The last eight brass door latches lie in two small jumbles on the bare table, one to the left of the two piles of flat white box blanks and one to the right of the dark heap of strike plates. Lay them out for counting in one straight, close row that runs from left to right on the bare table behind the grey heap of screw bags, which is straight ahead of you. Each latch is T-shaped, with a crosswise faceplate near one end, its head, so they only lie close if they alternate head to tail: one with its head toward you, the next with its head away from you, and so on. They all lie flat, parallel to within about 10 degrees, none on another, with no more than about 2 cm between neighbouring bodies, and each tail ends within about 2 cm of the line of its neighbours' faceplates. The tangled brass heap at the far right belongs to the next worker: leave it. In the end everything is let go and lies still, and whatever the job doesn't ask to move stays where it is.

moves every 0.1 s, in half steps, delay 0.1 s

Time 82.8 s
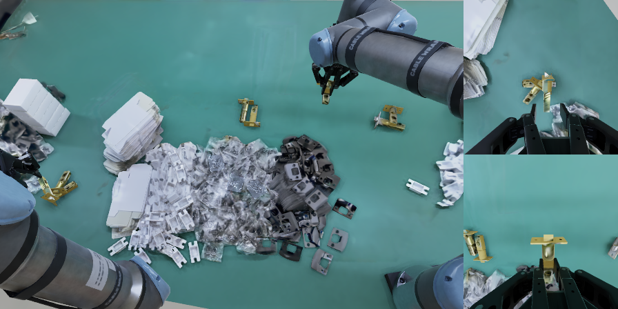C560 R548693407487598485598510482021 L327692343499599511420506440045

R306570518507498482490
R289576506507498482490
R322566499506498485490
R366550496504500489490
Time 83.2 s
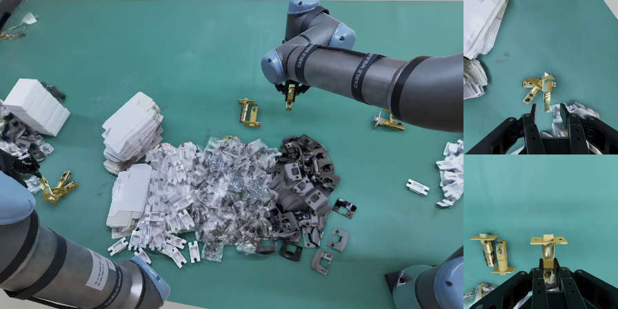C560 R519703410496599487598502483021 L327692343499599511420506440045

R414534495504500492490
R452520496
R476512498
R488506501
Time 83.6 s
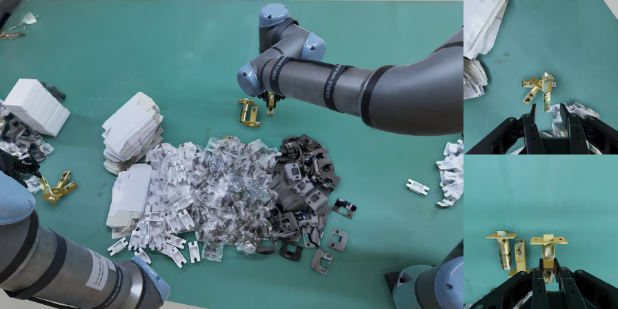C560 R509707410499599489598499483021 L327692343499599511420506440045

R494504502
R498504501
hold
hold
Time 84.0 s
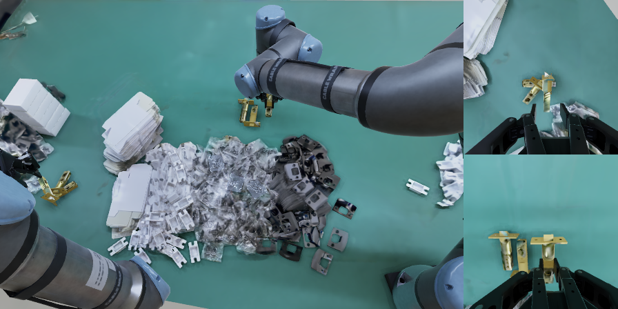C560 R508707410499599489598499483021 L327692343499599511420506440045

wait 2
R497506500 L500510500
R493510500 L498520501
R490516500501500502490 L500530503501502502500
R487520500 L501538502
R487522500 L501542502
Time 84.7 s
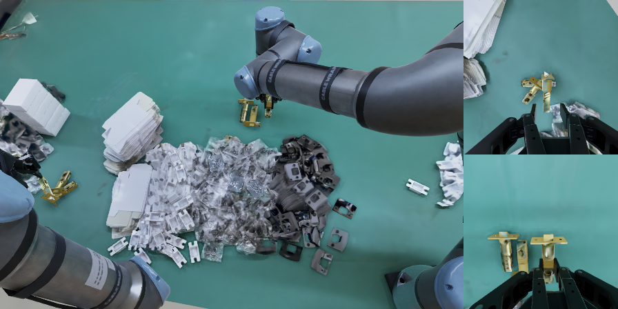C560 R507709410499599490598499483021 L326694344498599511420505440045

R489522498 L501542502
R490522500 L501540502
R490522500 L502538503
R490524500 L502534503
